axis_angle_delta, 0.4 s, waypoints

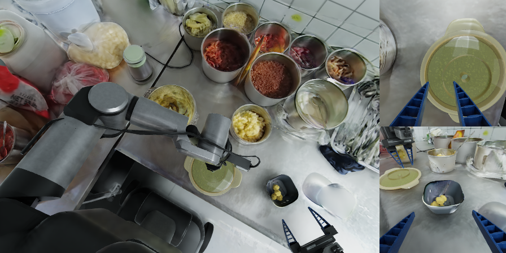R 279 -396 68, 57 74 -36, 79 -61 0, 100. L 329 -58 49, 3 -22 -97, -99 -13 0, 41. Camera 223 4 839, 20 11 -97, 49 -87 0

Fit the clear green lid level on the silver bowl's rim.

right gripper: 10.1
left position: -0.2 -0.3 -2.2; rotation: 0.58 0.81 0.13 0.5; gripper: 4.2
